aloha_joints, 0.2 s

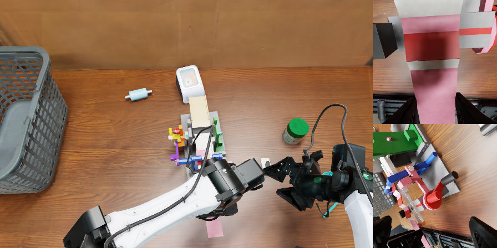R joints -19 64 48 -67 -44 20, 215 -198 175, 32 62 -72, -48 -55 -68, 83. L joints -60 100 83 -75 -1 -67, 155 -27 147, 1 2 -100, 9 -100 -2, 39. Camera 20 36 866, 48 0 -88, -2 -100 -1
[-1.055, 1.741, 1.456, -1.303, -0.014, -1.169, 0.39, -0.324, 1.124, 0.845, -1.174, -0.772, 0.354, 0.85]

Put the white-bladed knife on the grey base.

[-1.035, 1.777, 1.492, -1.301, 0.016, -1.141, 0.00, -0.324, 1.124, 0.845, -1.174, -0.772, 0.354, 0.86]
